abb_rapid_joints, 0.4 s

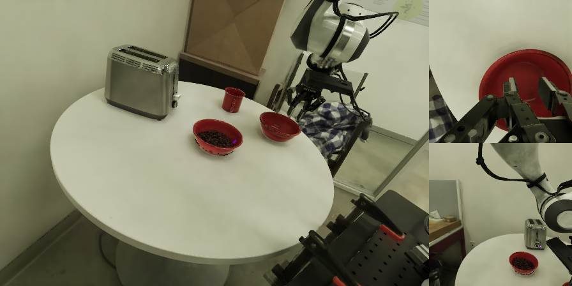R joints -1 40 -30 -112 36 146 -13, 533 -310 126, 5 1 -100, 66 75 4, 31. Camera 170 419 433, 58 -60 -55, -59 -78 23
MoveAbsJ [-0.9,40.0,-29.6,-111.9,36.3,146.1,-13.2], vmax, fine, tool0;
g_MoveTo 31.0;

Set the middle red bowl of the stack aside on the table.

MoveAbsJ [-8.0,47.9,-28.8,-99.1,29.3,140.5,-17.2], vmax, fine, tool0;
g_MoveTo 30.1;
